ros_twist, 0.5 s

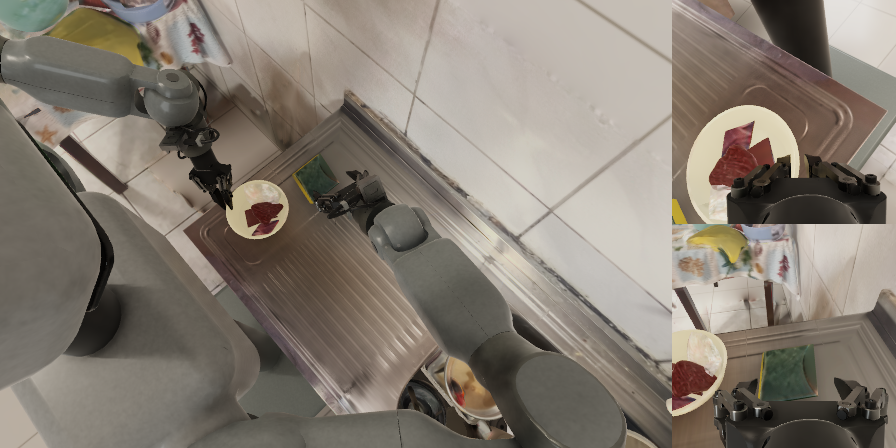R 415 86 81, 11 72 -69, 99 -17 -2, 89. L 208 218 40, -16 -44 -89, -65 72 -24, 17. Camera 160 -210 949, 21 24 -95, 74 -67 0

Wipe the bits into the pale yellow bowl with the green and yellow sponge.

right_twist: {linear: {x: 0.000, y: 0.000, z: 0.000}, angular: {x: 0.00, y: 0.00, z: 0.00}}
right_gripper: {position: 0.089}
left_twist: {linear: {x: -0.006, y: 0.011, z: 0.038}, angular: {x: 0.00, y: 0.00, z: 0.00}}
left_gripper: {position: 0.050}
